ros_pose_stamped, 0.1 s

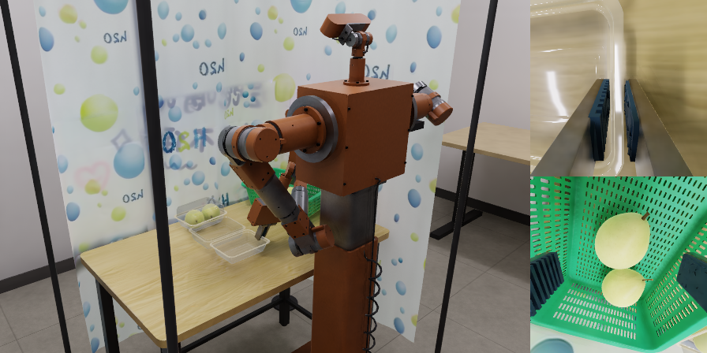R 541 -296 138, 18 -1 -98, -56 82 -11, 87. L 358 38 43, 33 17 -93, 0 -98 -18, 11. Camera -779 960 802, 72 -60 -34, -64 -77 0
right_pose: {position: {x: 0.5414, y: -0.2958, z: 0.1385}, orientation: {x: -0.297, y: 0.951, z: -0.029, w: 0.084}}
right_gripper: {position: 0.0873}
left_pose: {position: {x: 0.3585, y: 0.0382, z: 0.0427}, orientation: {x: -0.982, y: 0.013, z: -0.169, w: 0.088}}
left_gripper: {position: 0.0106}

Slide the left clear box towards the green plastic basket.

right_pose: {position: {x: 0.5415, y: -0.2956, z: 0.1387}, orientation: {x: -0.297, y: 0.951, z: -0.029, w: 0.084}}
right_gripper: {position: 0.0880}
left_pose: {position: {x: 0.3593, y: 0.0351, z: 0.0456}, orientation: {x: -0.982, y: 0.014, z: -0.171, w: 0.084}}
left_gripper: {position: 0.0054}
